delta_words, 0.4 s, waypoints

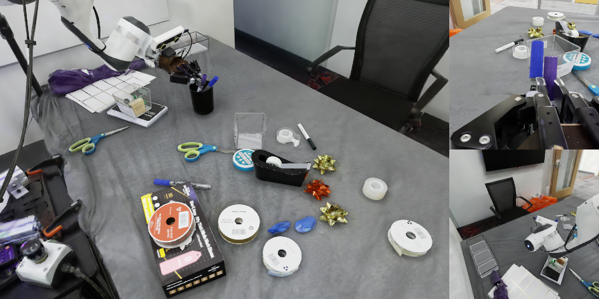R -109 495 901, 78 27 -57, -59 2 -81, 14. Camera 629, -4 67 74, 100 6 0

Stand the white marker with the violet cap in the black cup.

R right 2 up 2 tipaway 0 close 14
